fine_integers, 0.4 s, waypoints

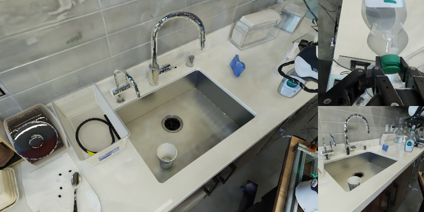R 229 -387 424, -4 -63 -78, 100 -8 1, 29. Camera 412 491 931, 32 -54 -78, -86 -51 0
22913,-38678,42448,19137,17556,-6652,2943

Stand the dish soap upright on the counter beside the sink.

31421,-24561,44683,14008,20904,-5018,1
